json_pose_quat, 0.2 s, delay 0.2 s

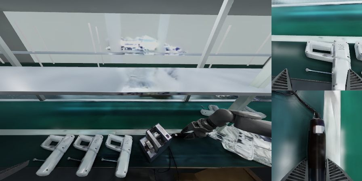R 400 -386 28, 21 27 -94, 97 5 23, 35. L 178 619 170, 69 15 -70, 12 -99 -10, 119. Base. Camera 44 25 665, 86 -1 -51, -1 -100 1
{"right": {"position": [0.400, -0.386, 0.028], "rotation": [0.015, -0.667, -0.724, -0.175], "gripper": 0.035}, "left": {"position": [0.178, 0.619, 0.170], "rotation": [0.069, -0.922, -0.037, -0.379], "gripper": 0.119}, "base": [0.000, 0.000, 0.000]}

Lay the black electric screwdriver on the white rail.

{"right": {"position": [0.429, -0.387, 0.034], "rotation": [0.012, -0.678, -0.715, -0.170], "gripper": 0.000}, "left": {"gripper": 0.120}}
